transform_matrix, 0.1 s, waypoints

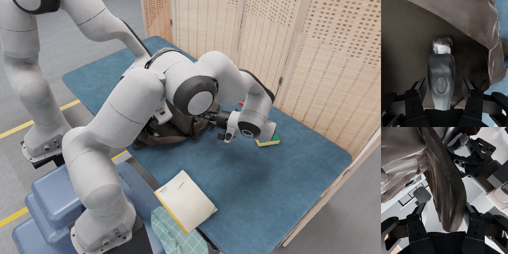R 495 -120 139, -36 93 -11, -75 -22 62, 50. L 335 16 51, -2 31 -95, -100 -3 1, 50. Camera -67 -737 942, 44 52 -73, 76 -65 0
right matrix: -0.554 -0.749 -0.363 0.495 -0.307 -0.221 0.926 -0.120 -0.774 0.624 -0.108 0.139; gripper: 0.050
left matrix: 0.022 -1.000 -0.018 0.335 -0.951 -0.027 0.308 0.016 -0.308 0.011 -0.951 0.051; gripper: 0.050

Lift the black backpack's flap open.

right matrix: -0.551 -0.754 -0.358 0.494 -0.305 -0.218 0.927 -0.120 -0.777 0.620 -0.110 0.139
left matrix: 0.015 -1.000 -0.006 0.337 -0.951 -0.016 0.309 0.018 -0.309 0.001 -0.951 0.055
